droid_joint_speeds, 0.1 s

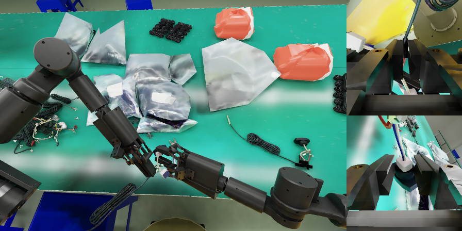R joints -28 68 1 -100 15 21 3, 439 48 134, 43 84 -33, 71 -9 69, 24. L joints -151 -97 131 -49 -84 106 144, 381 72 170, -55 -52 -65, 0 78 -63, 6. Camera 297 -23 635, 50 6 -86, 4 -100 -4

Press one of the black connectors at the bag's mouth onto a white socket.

[-0.05, -0.01, 0.04, -0.05, -0.04, 0.05, 0.00, 0.49, 0.00, 0.00, 0.00, 0.00, 0.00, 0.00, 0.01, 1.00]
